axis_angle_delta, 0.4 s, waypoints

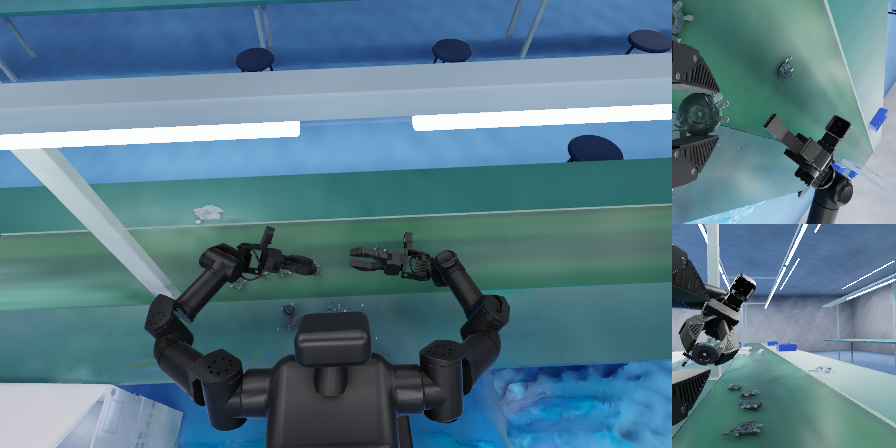R 493 -71 161, 20 98 0, -3 1 -100, 65. L 475 71 140, 0 -91 -42, -84 -24 50, 41. Camera -160 -26 1324, 57 0 -82, -3 -100 -3

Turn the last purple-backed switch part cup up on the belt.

right position: 0.5 -1.3 0.3; rotation: -0.02 0.01 -1.00 2.4; gripper: 6.6
left position: 0.0 2.9 -1.3; rotation: 0.68 0.61 0.41 23.3; gripper: 2.8
